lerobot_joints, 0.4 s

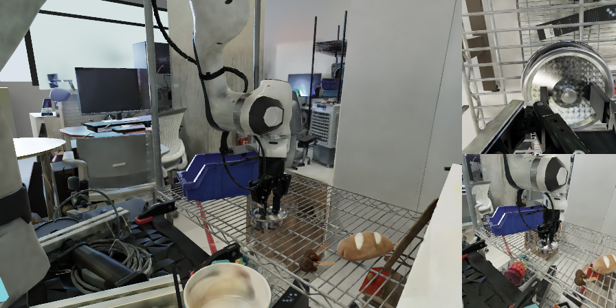R joints -8 39 8 -117 -12 154 98, 582 13 8, -1 0 -100, 100 3 -1, 49. Camera 73 -496 352, 57 78 -25, 80 -59 0
{"j1.pos": -8.0, "j2.pos": 38.9, "j3.pos": 8.4, "j4.pos": -116.8, "j5.pos": -12.2, "j6.pos": 154.3, "j7.pos": 98.1, "grip.pos": 56}

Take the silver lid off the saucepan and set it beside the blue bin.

{"j1.pos": -7.5, "j2.pos": 38.7, "j3.pos": 8.0, "j4.pos": -116.7, "j5.pos": -12.2, "j6.pos": 154.4, "j7.pos": 98.7, "grip.pos": 0}
